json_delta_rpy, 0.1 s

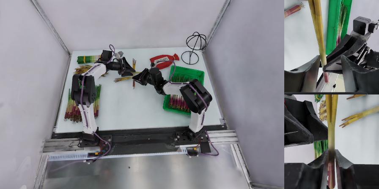R 389 45 124, 65 68 -34, -2 -43 -90, 12. L 426 60 143, 17 -90 -41, -2 -42 91, 42. Camera -169 13 963, 45 -1 -89, -5 -100 -1

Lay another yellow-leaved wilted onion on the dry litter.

{"right": {"grip": 0.12}, "left": {"rotation": {"roll": 0.0, "pitch": -0.2, "yaw": 0.0}}}
